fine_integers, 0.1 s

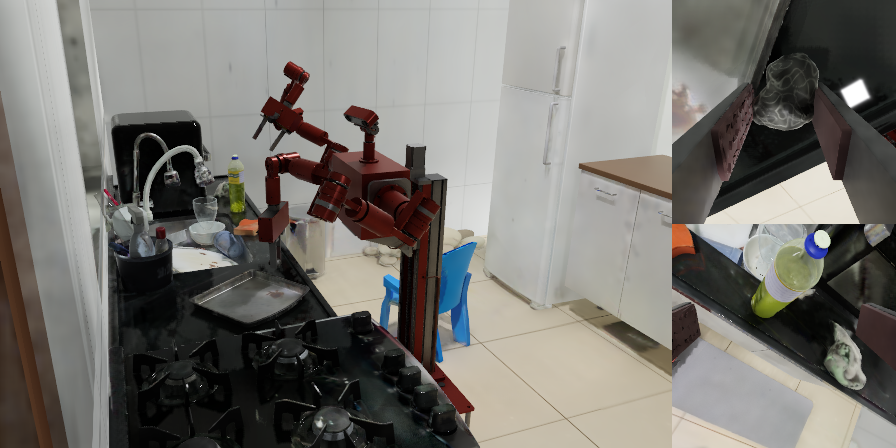R 319 -470 279, 59 2 -81, 50 -80 34, 94. L 438 222 60, 0 0 -100, -51 -86 0, 33. Base. Head 11 39. Camera 787 1846 785, -30 -89 -34, -95 32 0
31946,-47037,27860,26824,9069,8844,9396,43810,22240,6025,30299,-8254,-8,3306,0,0,0,1958,6827

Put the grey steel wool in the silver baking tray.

31975,-47027,27879,26818,9070,8860,9397,47033,26549,6368,30206,-8600,23,1521,-16,26,0,1940,6814
